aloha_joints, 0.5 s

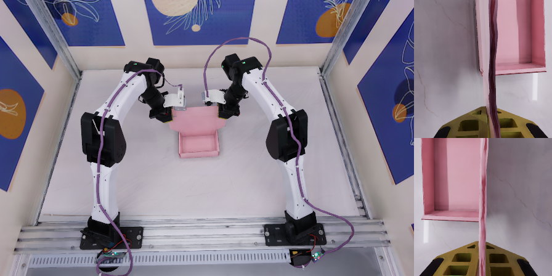R joints 23 132 130 -83 -22 -68, 405 -68 132, -7 38 -92, 100 6 -6, 1. L joints -17 126 118 -80 23 72, 397 118 126, -8 -37 -93, -100 -1 9, 1. Camera -179 -11 955, 51 -1 -86, -2 -100 0
[-0.289, 2.192, 2.059, -1.398, 0.397, 1.265, 0.01, 0.399, 2.303, 2.263, -1.446, -0.383, -1.193, 0.01]

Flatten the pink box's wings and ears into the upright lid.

[-0.289, 2.192, 2.059, -1.398, 0.402, 1.265, 0.00, 0.399, 2.303, 2.263, -1.446, -0.396, -1.193, 0.23]
